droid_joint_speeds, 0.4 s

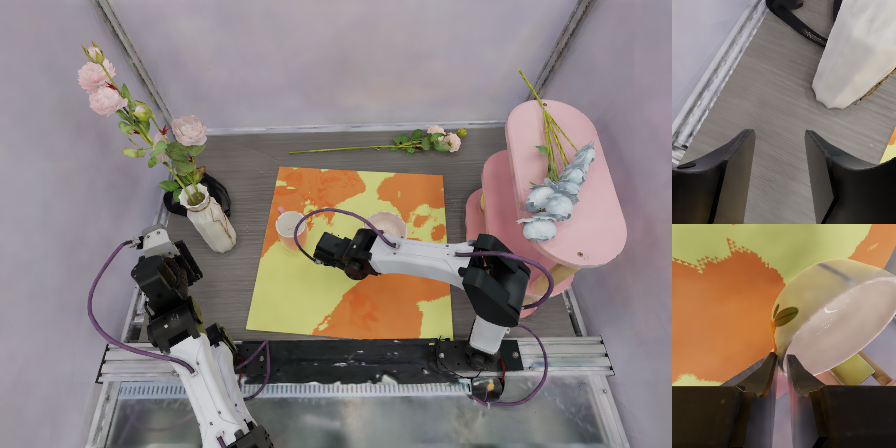R joints 63 102 72 -54 36 -20, 236 -83 104, 56 -19 -81, 81 -10 58, 8. L joints 31 21 28 -32 5 3, 191 402 171, 82 38 -43, 42 -91 0, 40. Camera -156 13 955, 49 2 -87, -1 -100 -3

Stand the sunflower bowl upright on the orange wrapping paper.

[-0.05, 0.22, 0.32, 0.05, -0.24, -0.32, 1.00, 0.00, 0.00, 0.00, 0.00, 0.00, 0.00, 0.53]
